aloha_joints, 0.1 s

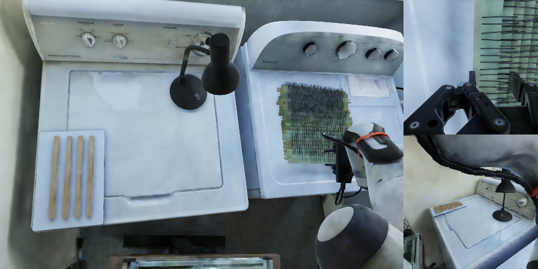R joints -26 28 -21 -114 31 144 20, 453 -443 47, 18 2 -98, 98 2 18, 47. Camera 278 222 875, 26 -20 -95, 2 -98 21
[-0.459, 0.489, -0.358, -1.989, 0.540, 2.507, 0.346, 0.53]

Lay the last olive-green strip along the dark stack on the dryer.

[-0.501, 0.528, -0.311, -1.996, 0.609, 2.574, 0.258, 0.42]
